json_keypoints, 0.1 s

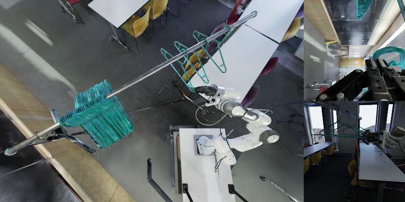R 370 -500 649, 99 -13 1, -1 0 100, 6. Camera 665 -274 1329, 0 -19 -98, -100 -1 0
{"arm": {"points": [251.0, -485.1, 648.3, 370.1, -500.4, 636.2, 369.9, -500.5, 662.1]}}

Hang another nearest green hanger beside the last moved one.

{"arm": {"points": [252.6, -486.0, 648.5, 371.5, -502.2, 623.3, 371.5, -502.3, 673.4]}}
